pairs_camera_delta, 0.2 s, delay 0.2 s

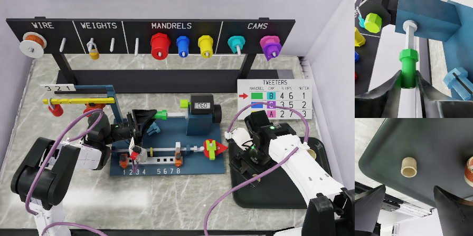R 259 176 901, -3 46 89, 70 -63 35, 86. L -77 -4 928, 96 -19 19, -1 66 75, 24. Camera 951, 3 -46 -89

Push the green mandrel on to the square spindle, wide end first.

R: rotation rx=-0.1 ry=+0.0 rz=+0.0 | L: position x=+26 y=-2 z=-1 rotation rx=-0.2 ry=+0.3 rz=+0.6 grip=-24
